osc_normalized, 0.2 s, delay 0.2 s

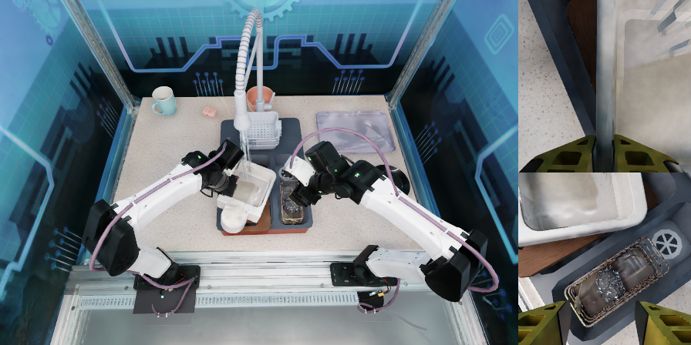R 210 -98 198, 32 44 -84, 84 -54 3, 44. L 255 123 138, 32 -6 -94, -36 -93 -7, 10. Camera -166 13 940, 50 0 -86, -1 -100 -1

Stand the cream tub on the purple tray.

[0.005, 0.031, 0.001, 0.060, -0.008, -0.068, 0.05, -0.028, -0.016, 0.024, 0.003, 0.000, -0.131, 1.00]
